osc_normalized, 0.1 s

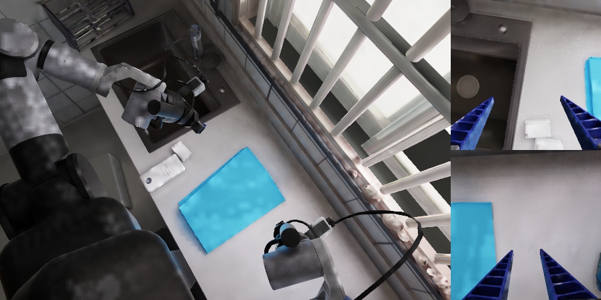R 372 -119 140, 28 5 -96, 2 -100 -4, 41. L 338 374 135, 47 8 -88, 17 -98 0, 101. Camera 213 -23 978, 17 27 -95, 85 -53 0

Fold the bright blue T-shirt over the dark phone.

[0.006, -0.042, 0.006, -0.019, -0.003, -0.012, 0.20, 0.000, 0.000, 0.000, 0.000, 0.000, 0.000, -0.97]
